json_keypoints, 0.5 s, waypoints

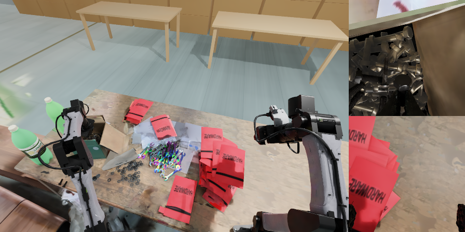R 274 -347 323, 50 2 -87, 1 -100 -1, 94. L 515 509 96, 28 15 -95, 94 -22 25, 7. Camera -123 46 867, 70 -3 -71, -5 -100 0
{"right": {"points": [214.4, -349.3, 426.7, 273.1, -290.2, 323.2, 274.7, -404.1, 321.8]}, "left": {"points": [480.4, 490.9, 210.1, 527.2, 505.9, 99.8, 502.1, 511.8, 93.2]}}

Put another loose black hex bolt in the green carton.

{"right": {"points": [214.3, -349.2, 426.8, 273.0, -290.0, 323.4, 274.8, -403.9, 321.9]}, "left": {"points": [477.7, 488.0, 203.4, 517.4, 508.0, 91.4, 498.7, 514.2, 87.7]}}
